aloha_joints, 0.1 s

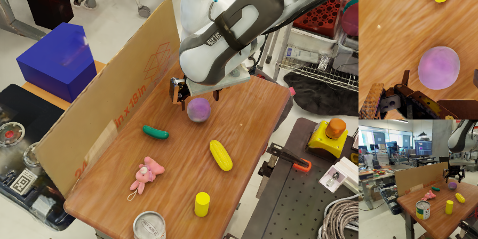R joints -9 33 -3 -117 2 149 25, 576 -127 54, -2 -1 -100, 62 78 -2, 88. Camera 283 453 797, 32 -53 -78, -85 -52 0
[-0.155, 0.571, -0.059, -2.039, 0.030, 2.599, 0.443, 1.00]

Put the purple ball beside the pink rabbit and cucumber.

[-0.172, 0.624, -0.045, -2.034, 0.038, 2.660, 0.413, 1.00]
